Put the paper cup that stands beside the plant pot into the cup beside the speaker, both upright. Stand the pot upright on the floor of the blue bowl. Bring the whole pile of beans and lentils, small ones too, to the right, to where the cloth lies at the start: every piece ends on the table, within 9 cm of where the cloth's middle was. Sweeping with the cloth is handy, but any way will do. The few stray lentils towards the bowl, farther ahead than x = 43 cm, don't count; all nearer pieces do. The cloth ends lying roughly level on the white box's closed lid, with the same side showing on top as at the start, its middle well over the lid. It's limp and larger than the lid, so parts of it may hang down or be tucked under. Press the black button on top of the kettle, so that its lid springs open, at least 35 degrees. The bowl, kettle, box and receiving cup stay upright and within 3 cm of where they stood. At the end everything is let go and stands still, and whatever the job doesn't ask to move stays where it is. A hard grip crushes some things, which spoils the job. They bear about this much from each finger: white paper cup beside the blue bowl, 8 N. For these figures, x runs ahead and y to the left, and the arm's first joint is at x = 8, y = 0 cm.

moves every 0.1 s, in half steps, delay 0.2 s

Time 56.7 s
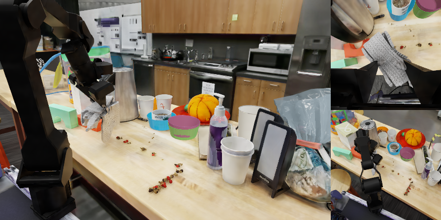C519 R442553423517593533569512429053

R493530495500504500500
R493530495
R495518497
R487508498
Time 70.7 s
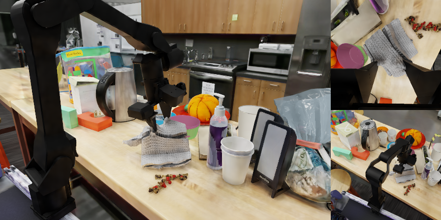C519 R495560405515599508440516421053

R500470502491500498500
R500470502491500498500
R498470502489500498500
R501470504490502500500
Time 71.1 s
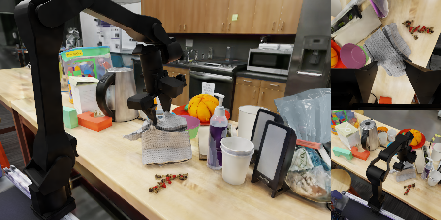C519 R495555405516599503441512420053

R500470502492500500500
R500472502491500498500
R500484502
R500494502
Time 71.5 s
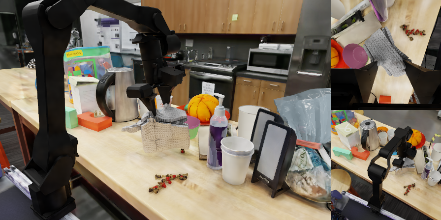C519 R495550406517598496441507419053

hold
hold
hold
hold
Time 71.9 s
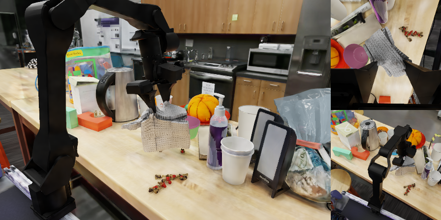C519 R494549406517598495441506419053

hold
hold
hold
hold
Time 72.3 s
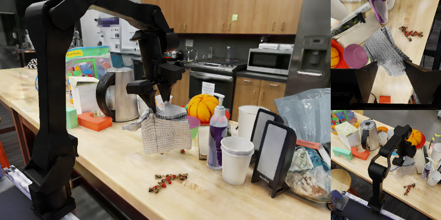C519 R494549406517598495441506419053

hold
hold
hold
hold
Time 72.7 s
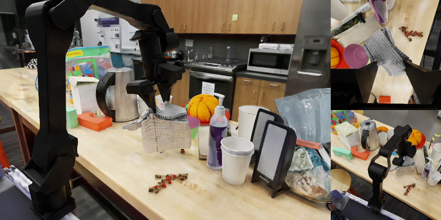C519 R494549406517598495441506420053

hold
hold
hold
hold
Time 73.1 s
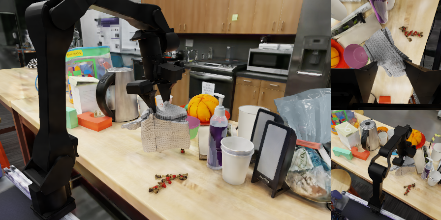C519 R494549406517598495441506420053

hold
hold
hold
hold
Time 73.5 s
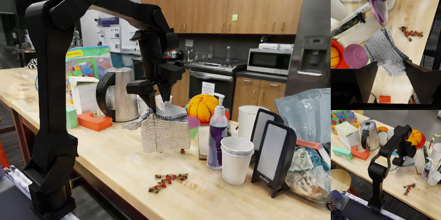C519 R494549406517598495441506420053

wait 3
R493496505502492498500
R477482519508472490500
R452468536515448481500
R430456546521426471500
R411446548525414462500
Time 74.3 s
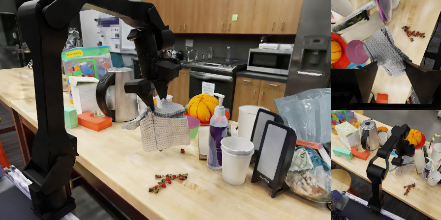C519 R490546410524597504457514411053

R402444541527408458500
R402446531527414458500
R412454519525426461500
R431462509522442467500
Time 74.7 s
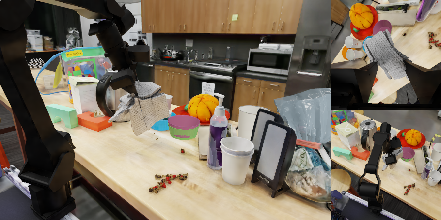C519 R470535417534585540522534409053

R456476502514464479500
R484490501505486493500
hold
hold
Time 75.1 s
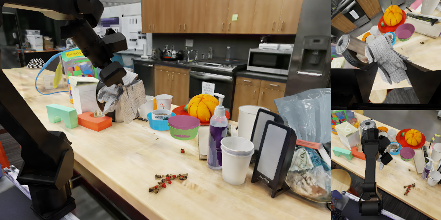C519 R460530418532574559552538423053

hold
hold
hold
hold
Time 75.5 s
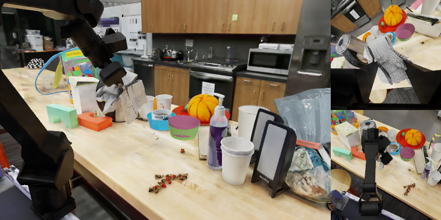C519 R461530418532574558551538423053

hold
hold
hold
hold
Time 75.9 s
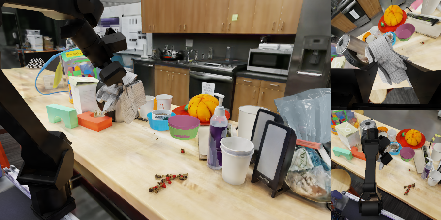C519 R461530418532575558551538423053

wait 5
R481488508500488498500
R436460525498462492500
R377426536497428486500
R335404530499406482500
R325404510500402480500
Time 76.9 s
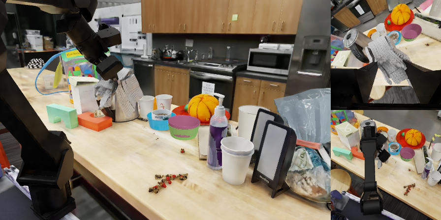C519 R452524421524574563565536433053

R345418489502414481500
R399448485502442487500
R458478492501476496500
R493496497
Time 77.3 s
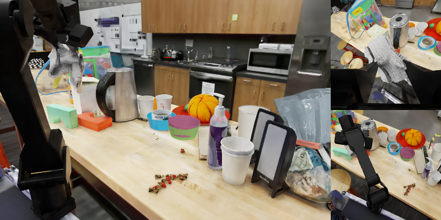C519 R419506421489573568596525489053

hold
hold
hold
hold
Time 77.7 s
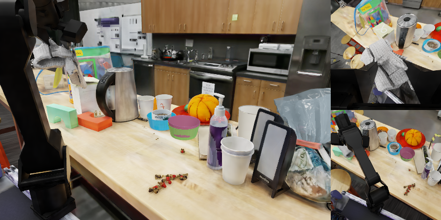C519 R418506420488573568596525491053

hold
hold
hold
hold
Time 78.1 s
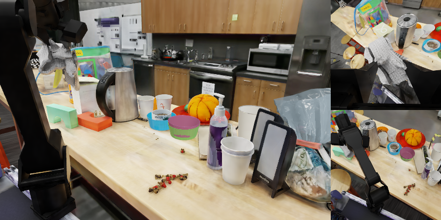C519 R418506420488573568596525491053

hold
hold
hold
hold
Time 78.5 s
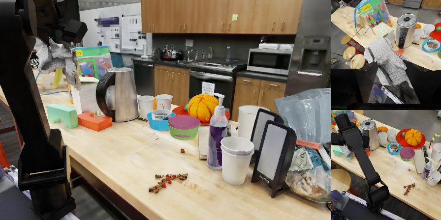C519 R418506420488573568596525491053

hold
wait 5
R498498509
R494490534504500499500
R491482567508502500500
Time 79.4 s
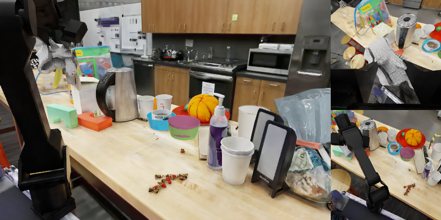C519 R418506421488573568596525491053

R486476598515504501500
R485474623518506501500
R487476643521506502500
R488482659523506502500
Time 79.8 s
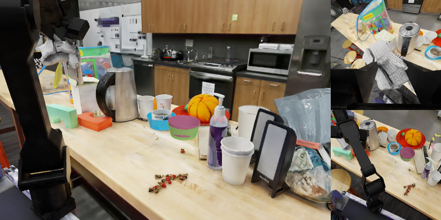C519 R415502439489566574596526491053

R492490667525508501500
R496500668524508499500
R503510660524508499500
R509518649524508499500
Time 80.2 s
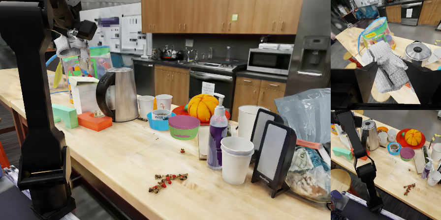C519 R413502472492554584595529491053

R510526635522508500500
R512528614520506500500
R514526591516506501500
R511522565512504500500
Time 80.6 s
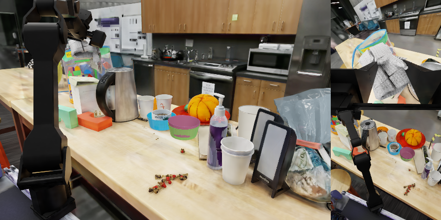C519 R414508500497541591595530490053

R507512537508502498500
R503504516
hold
hold
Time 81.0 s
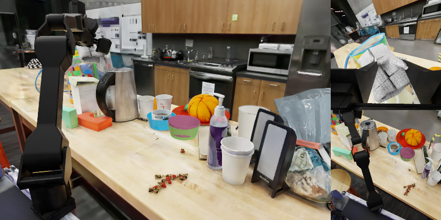C519 R416512509499535594595530490053

hold
hold
hold
hold
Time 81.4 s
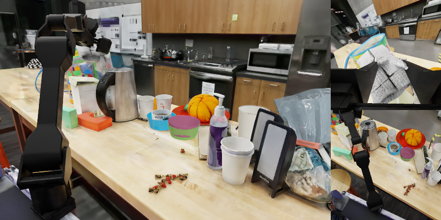C519 R416512509499535594595530490053

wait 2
R500512500498500498500
R500524500493500495500
R502522500493502495500
R500522500493502495500
R502526500493500495500
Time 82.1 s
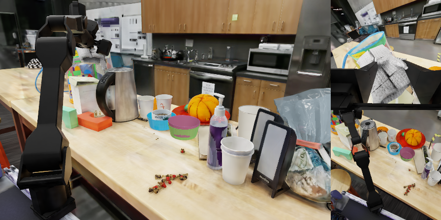C519 R416515509499538592596528489053

R502524500493500495500
R502526500493500495500
R498528498493500495500
R500524498493500497500
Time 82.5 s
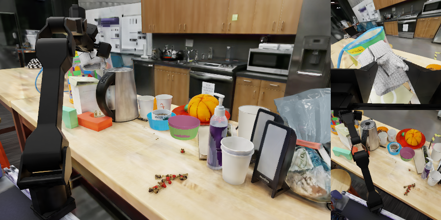C519 R416519508501542591596524488053

R491518494491500498500
R484518491492498500500
R486512492494498501500
R486512491494500501500
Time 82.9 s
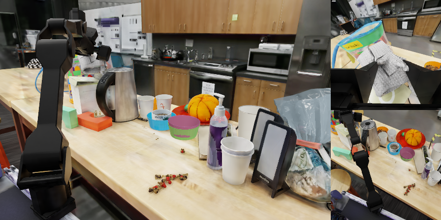C519 R415523508501546589597522487053

R479508488493500503500
R482506489494498503500
R480504490494498503500
R479508488494498503500
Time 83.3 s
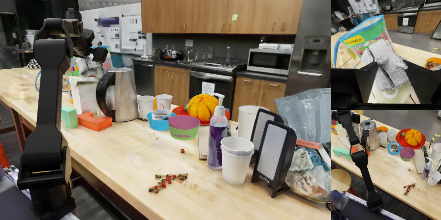C519 R411525505500550586597522487053

R482506489
R482510489494500501500
R479508488494500501500
R486504491
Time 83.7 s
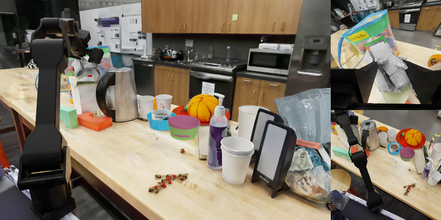C519 R407526503498553585597523488053

R480506490496498503500
R479508488494498503500
R484506489
R480506490496500501500
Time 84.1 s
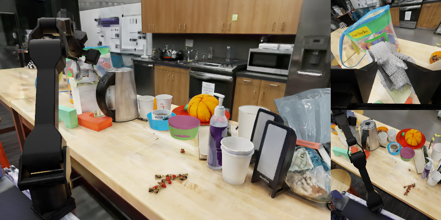C519 R403527501497556583596524487053

R477508488494500501500
R484506491
R482508491
R482510489498500498500
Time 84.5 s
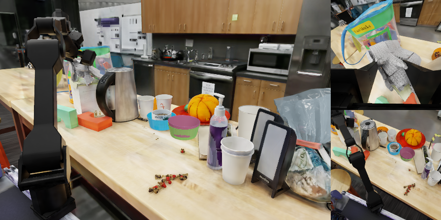C519 R399528498496558581596524487053

R486512491
R482508489498500498500
R480514490496500499500
R486510492
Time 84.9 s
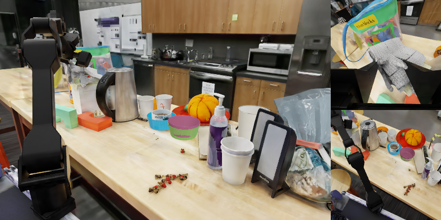C519 R396530497497559581596523487053

R489518498497500494500
R494522501498502490500
R496520501498502490500
R501522504498502490500
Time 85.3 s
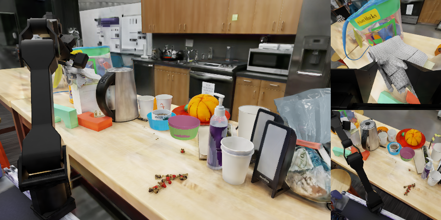C519 R393532496498560580597521486053

R503520507498500492500
R505518507498502492500
R507514507499502494500
R507514507499502494500
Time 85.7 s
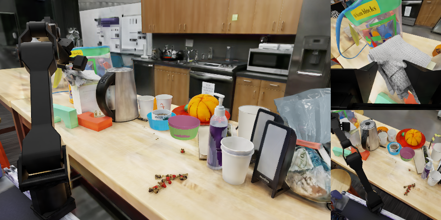C519 R393536497503560580598514486053

R509514506
R509514506499500496500
R511516506
R511516506499502496500
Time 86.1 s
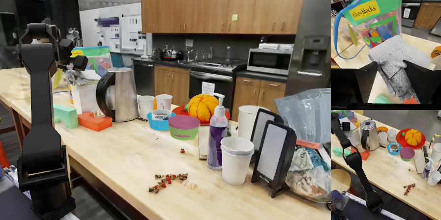C519 R393536498504559580598513486053

R511518504
R511518506497502494500
R511520506
R511520504
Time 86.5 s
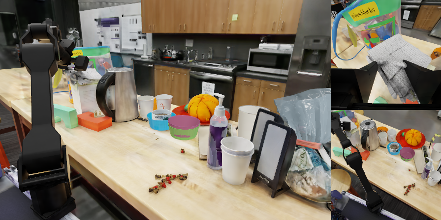C519 R394536499505558581598511486053

R511522504497500496500
R513522506
R513524506497502496500
R513526506497502494500
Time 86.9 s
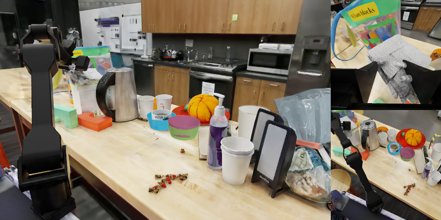C519 R395536500505557582599510487053

R513526506497502494500
R511526504495502495500
R511526502493502497500
R508524500495502497500
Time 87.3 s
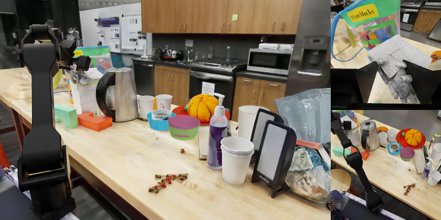C519 R396536501506556583599509487053

R508522500
R508524500493502497500
R510524500494502499500
R508522500
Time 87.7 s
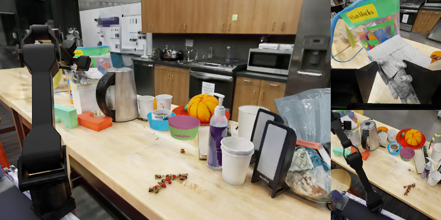C519 R396536501506555583599509486053

R508526500495502497500
R506522501
R508522500
R508524498493500497500
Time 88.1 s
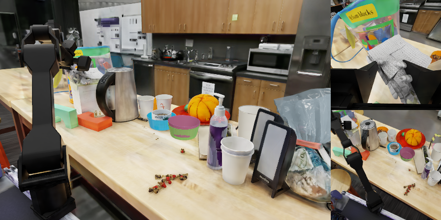C519 R396536501506556583599509486053

R508522500494500499500
R508524500494502499500
R508522500
R506522501
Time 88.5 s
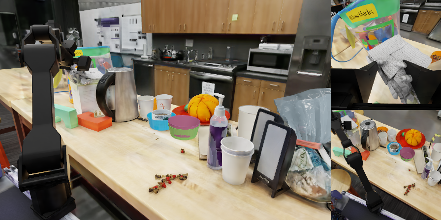C519 R396536501506556583599509487053

R506522499
R508522500
R506524499495500497500
R506522499
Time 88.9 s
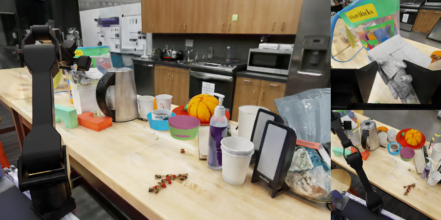C519 R396536501506556583599509486053

R506522499495502497500
R508522500495502497500
R506522501493502497500
R506522501494502499500
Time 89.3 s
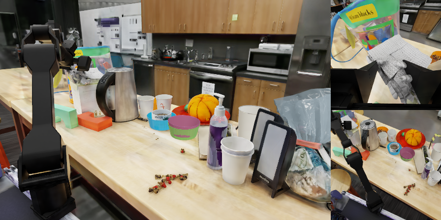C519 R396536501506555583599509486053

R506520499
R508526498
R506524499
R506522501
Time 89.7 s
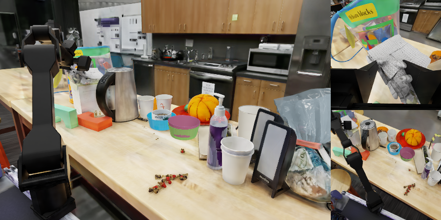C519 R396536501507556583599509486053

R506522501
R506522501
R508524498
R508522498
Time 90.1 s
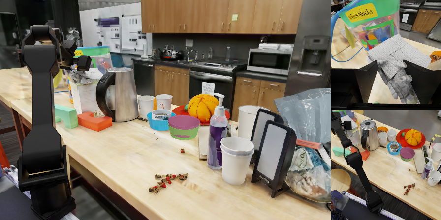C519 R396536501507556583599509486053

R506524499495500497500
R506522501
R506522501495502497500
R508522500493502497500
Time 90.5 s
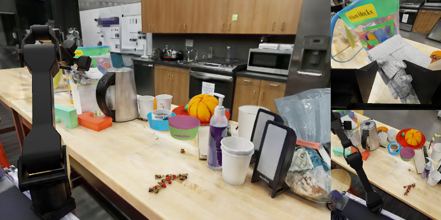C519 R396536501506555583599509486053

R506522499494502499500
R506520499
R506522499
R506524499495500497500
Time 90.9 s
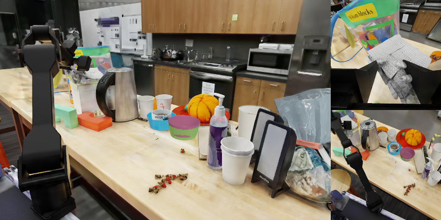C519 R396536501507556583599509486053

R506522501
R506524499493502497500
R504522499494502499500
R506524501
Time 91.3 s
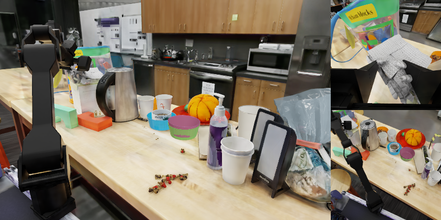C519 R396536501507556583599509486053

R506522499
R508522498
R506522499
R506522501
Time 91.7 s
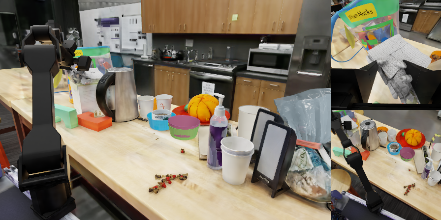C519 R396536501507556583599509486053

R506522501
R506522501
R508524498
R508522498
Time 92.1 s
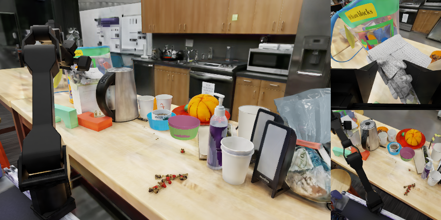C519 R396536501507556583599509486053

R506524499495500497500
R504520499
R506522499
R504522499493502497500
